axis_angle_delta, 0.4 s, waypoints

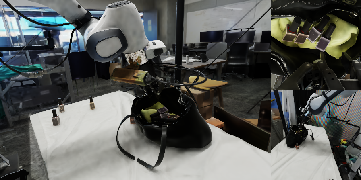R 695 -14 176, 44 11 -89, -28 96 -2, 34. Camera 317 -473 397, 51 80 -32, 83 -55 -4

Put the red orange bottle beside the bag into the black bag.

position: -2.5 2.6 2.6; rotation: -0.55 0.29 0.78 20.7; gripper: 3.5
